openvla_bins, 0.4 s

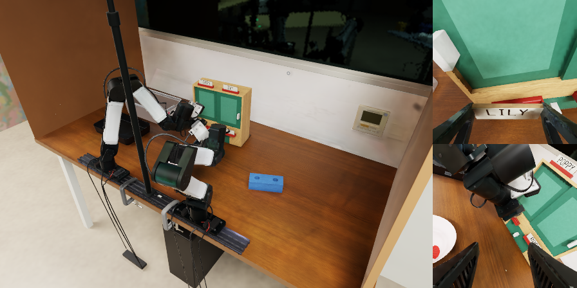R -53 -32 1287, -30 -34 89, 75 -66 0, 56. L -84 -118 1525, 44 -19 88, 84 42 -34, 71. Camera 901, -1 -82 -57

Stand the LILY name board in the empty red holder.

145 135 126 105 144 179 155 141 132 135 129 128 128 82
